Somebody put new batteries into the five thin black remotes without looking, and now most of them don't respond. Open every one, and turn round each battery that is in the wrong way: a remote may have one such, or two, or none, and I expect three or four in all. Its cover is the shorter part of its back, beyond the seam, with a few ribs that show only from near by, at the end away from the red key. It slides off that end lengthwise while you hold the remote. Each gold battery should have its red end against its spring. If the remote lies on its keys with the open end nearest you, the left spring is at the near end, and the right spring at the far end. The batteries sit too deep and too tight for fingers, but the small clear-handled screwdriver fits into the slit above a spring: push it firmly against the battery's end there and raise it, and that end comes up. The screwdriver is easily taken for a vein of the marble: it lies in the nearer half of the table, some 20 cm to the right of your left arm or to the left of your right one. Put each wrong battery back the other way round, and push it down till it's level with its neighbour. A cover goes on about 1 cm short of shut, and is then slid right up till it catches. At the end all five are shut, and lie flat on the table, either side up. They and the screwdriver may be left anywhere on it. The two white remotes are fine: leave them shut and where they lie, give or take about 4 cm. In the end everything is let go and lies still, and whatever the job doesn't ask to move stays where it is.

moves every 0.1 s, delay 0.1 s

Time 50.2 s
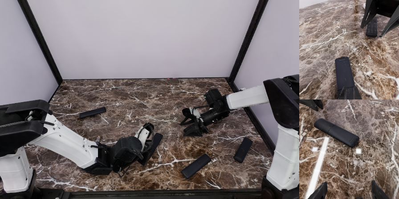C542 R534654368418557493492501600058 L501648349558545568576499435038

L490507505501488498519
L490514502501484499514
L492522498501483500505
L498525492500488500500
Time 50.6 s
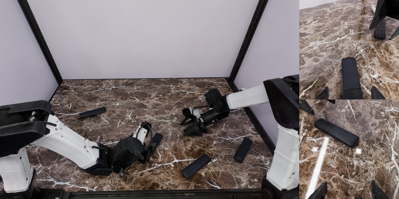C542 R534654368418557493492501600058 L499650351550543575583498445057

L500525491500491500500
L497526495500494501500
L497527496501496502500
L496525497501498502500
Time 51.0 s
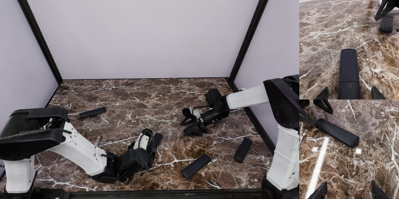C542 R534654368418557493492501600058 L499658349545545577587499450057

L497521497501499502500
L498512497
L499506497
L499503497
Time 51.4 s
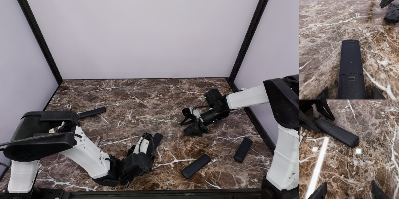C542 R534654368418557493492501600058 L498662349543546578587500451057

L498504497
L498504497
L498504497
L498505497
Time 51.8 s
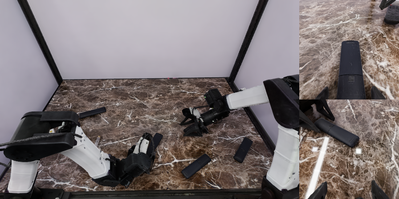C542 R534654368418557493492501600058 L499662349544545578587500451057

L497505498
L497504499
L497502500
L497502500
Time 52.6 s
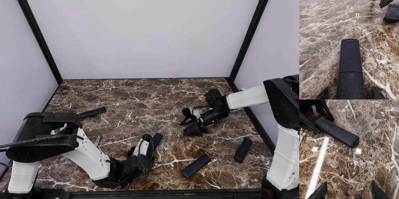C542 R534654368418557493492501600058 L498663348544544578587500451057

hold
L499501500500500501460
L500501499500501501460
L500501499500501501460
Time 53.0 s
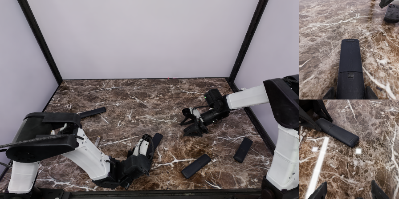C542 R534654368418557493492501600058 L498663348544544578587500451037

L500501499500501501463
L500501499500501501463
L500501500500500501463
L502496499500502501490
L503492498499504502490
L508485497500510500490
L514478496500516499490
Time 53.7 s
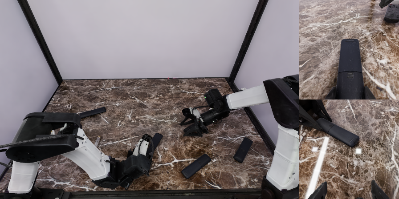C542 R534654368418557493492501600058 L498662348544545578587501450037

L511478499500520498490
L509479504500520497490
L509479506501520495490
L514479504501521494490
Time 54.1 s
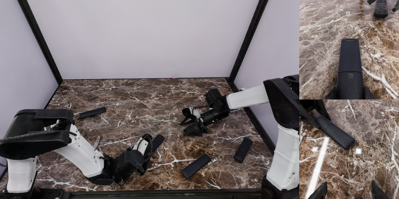C542 R534654368418557493492501600058 L497662348554548569578503437037

L514481504502520493490
L513483505502519493490
L510487506502514493490
L509491506502510493490
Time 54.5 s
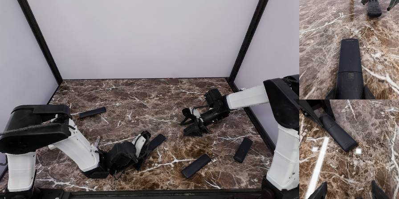C542 R534654368418557493492501600058 L497662350563548561569502428037

L509496503502507495490
L508501502501504496490
L507500501501503497490
L506500501501503498490
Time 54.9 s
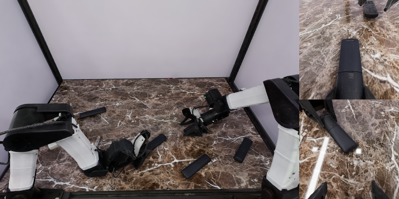C542 R534654368418557493492501600058 L497662351566546560567501425037

L505499501500503498490
L505499501500503498490
L505499501500503499490
L505499501
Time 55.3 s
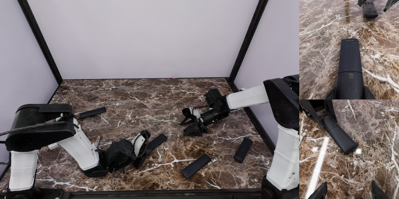C542 R534654368418557493492501600058 L497662351566546559566501425037

L505499500
L504499500
L504499500
L503499500
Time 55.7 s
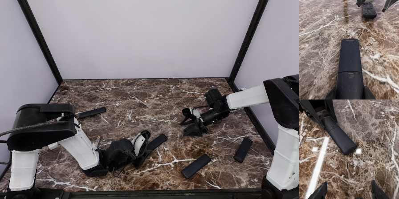C542 R534654368418557493492501600058 L498662351568545558565501424037

L503498500
L503498500
L502498500
hold
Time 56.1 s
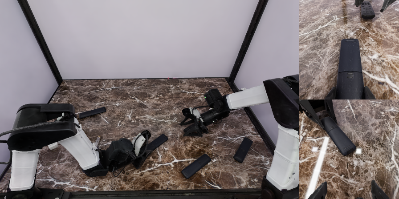C542 R534654368418557493492501600058 L498662351568545557564500423037

hold
hold
R496501495500497500509 L500499501500499499521
R492502490499493499509 L500499501500499499521
R488503485498487499507 L499497500500499500520
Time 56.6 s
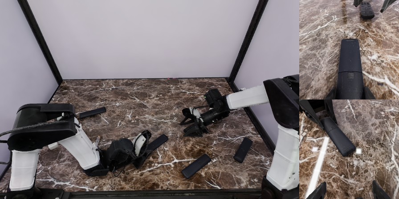C542 R534654367418557492491501600066 L499662351568546557564501423056

R485504481498480499500 L498495499
R483504481498475500500 L499493498500500500500
R482503482498472501500 L499489498500501499500
R480502482497470501500 L498489499
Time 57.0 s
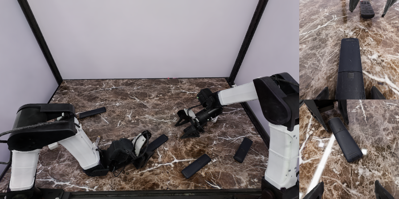C542 R528655366422558476472502596067 L498663351568546557564501423057

R479501481497470502500 L498489499
R478501483497473502500 L499490499
R478503484497476501500 L499490499
R479504488498482501500 L500490499
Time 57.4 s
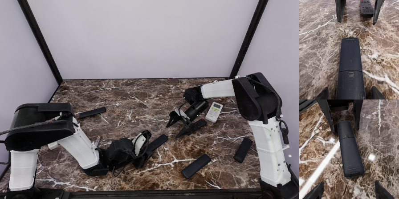C542 R519657366430557457448500585067 L498662350568547557564501423057

R480506491499486500500 L500490499
R484509490499491500500 L499491499
R485512491499494499500 L498495499
R492514490498496499500 L497500499
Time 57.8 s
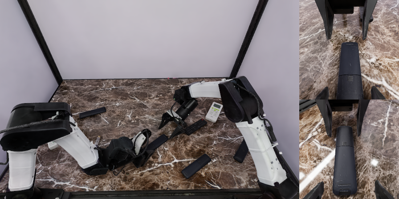C542 R513660365434557450439499579067 L499659351569545557564500423057

R495514492498497499500 L497503499
R498510495 L499502499
R499505497
R498502498
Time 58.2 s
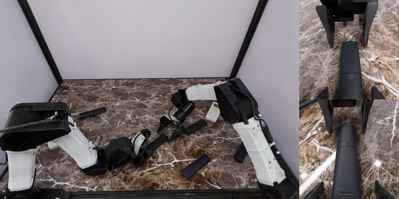C542 R512663364435556448438501578067 L498660350569545557564500423057

R498501497
R498501498
R498501497
R499501497
R499501498
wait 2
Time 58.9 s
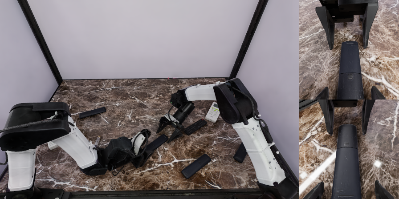C542 R512663363436556448437500578067 L498660350569545557563500423057

hold
L500501501500500500479
L500501500500500500479
L500501500500501500487
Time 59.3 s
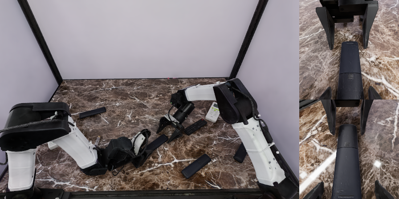C542 R512663363436556448437500578067 L498660350569545557563500423037

L500502500
L500504500
L500505500
L499507501
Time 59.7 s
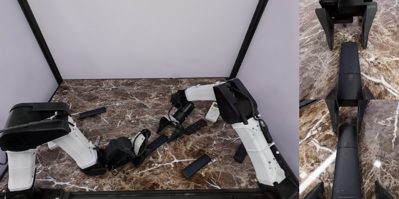C542 R512663363436556448437500578067 L498659350570544556563500422036

L499510500
L498509500
L498507500
L498506500
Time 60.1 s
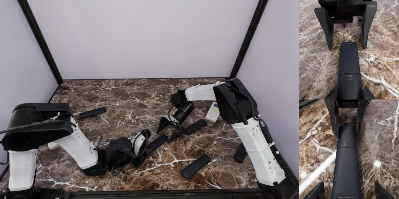C542 R512663363436556448437500578067 L498660350570544556563500422036

L499506500
L499506501
L499506501
L498505500
L499504500
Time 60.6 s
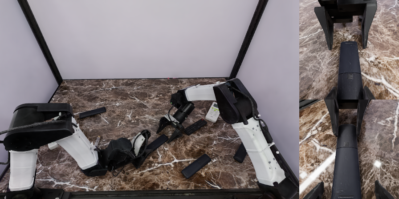C542 R512663363436556448437500578067 L498661350570544556563500422036

L498504500
L498504500
L499504500
L499504500
L498504500
L499503500
L499503500
L498503500
L499503500
L499503500
L499503500
L499503500
L500500500500500500500
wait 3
R501500499500500499460 L500500500500500500463
R502501497500500499460 L500500500500500500463
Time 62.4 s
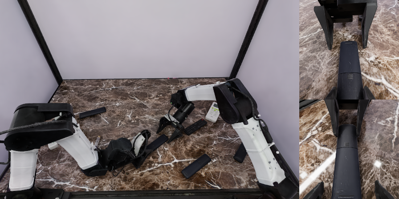C542 R512663363436556448437500578053 L498661350570544556563500422036

R502501497500500499460 L500500500500500500465
R502501498501500500463 L500500499500500500465
R502501498501500500463 L500500500500500500465
R502501498500500500463
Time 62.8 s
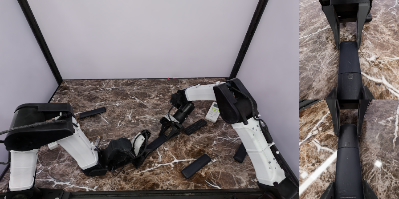C542 R512663363436556447437501578037 L498661350570544556563500422035

R502501498
R502501498
R502501498
R502501498
R502501498 L495499493498500502490
R501501498 L489498487497500505490
R501501498 L483497481495500507490
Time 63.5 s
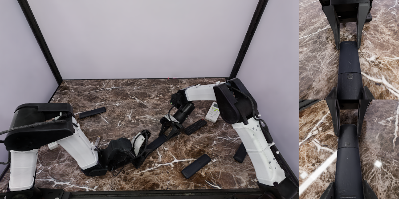C542 R512663363436556447437501578037 L498661350570545556563500422035

R502501499 L477496477494500509490
R504501501 L474496474494499510490
R507501506503501498490 L472498474494499511490
R511504510504501496490 L470500473494499512490
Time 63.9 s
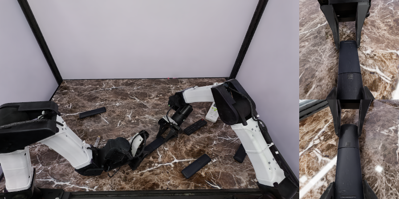C542 R508661358434550444435501576037 L494658346567551554563500422035

R515506514505502495490 L468503472494499513490
R518507519507502493490 L465505471494499514490
R520507521507503493490 L465505471494499513490
R510501513504502497490 L479495485497497506490
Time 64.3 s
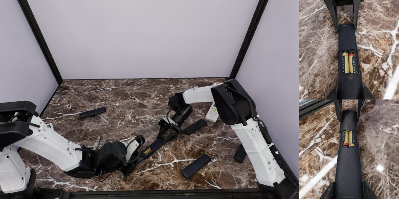C542 R511663360435553445436502577037 L486660337560563549561503421035

R505500508504500498490 L483492489498497504490
R502500505503500498490 L487489491499497502490
R500500504503499498490 L487487490499497501490
R500500504503499498490 L491488492
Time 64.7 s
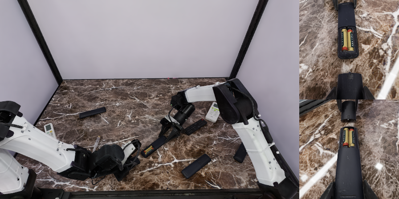C542 R512663361435554446437502578037 L481660334554570547561506421035

R500500503503499499490 L493488494500497498490
R500500503 L495487495500497498490
R500500502 L494487494500498498490
R500501502 L494487493
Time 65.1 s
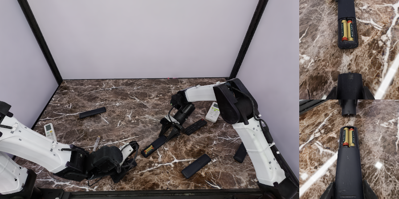C542 R512663361436555447437501577037 L478660332551573545561506421035

L495487494501498498490
L496487495501498497490
L499487497501498496490
L501487499502498495490
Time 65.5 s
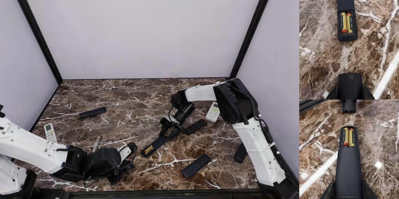C542 R512663361436555447437501577037 L476660330549575544561507421035

L503487500502498495490
L504487500502498494490
L504487500502498494490
L504487500502498494490
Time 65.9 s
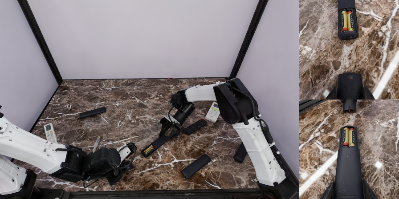C542 R512663361436555447437501577037 L475660330549575544561507421035

L504488500502498495490
L504490502502498495490
L503494502501499497490
L502497502
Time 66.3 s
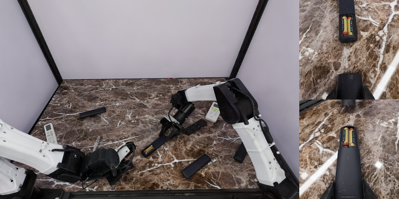C542 R512663361436555447437501577037 L476657330551573546562506422035

L503497501
L503498501
L503498501
L502498501
hold
